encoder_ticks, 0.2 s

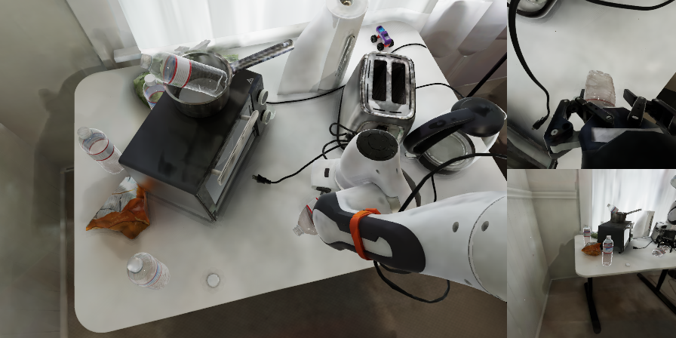R joints 3 18 -4 -133 -2 152 -108, 517 -3 34, -1 -1 -100, -94 -33 1, 88. Camera 322 268 856, 40 -10 -91, -26 -97 0
2086,2256,2006,534,2025,3774,823,88

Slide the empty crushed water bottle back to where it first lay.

2077,2285,2011,552,2038,3791,814,88
